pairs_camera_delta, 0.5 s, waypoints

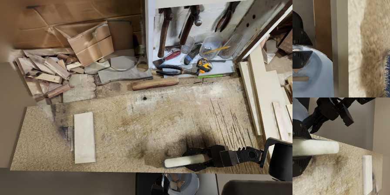R 175 270 733, -77 33 54, -13 -92 37, 35. L 87 422 882, 17 -24 96, 99 6 -16, 10. Camera 864, -1 -36 -93

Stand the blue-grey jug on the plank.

R: position x=+37 y=-69 z=+30 rotation rx=+0.5 ry=+1.4 rz=+2.9 grip=-35 | L: position x=+0 y=+0 z=+0 rotation rx=+0.1 ry=+0.0 rz=+0.0 grip=-10
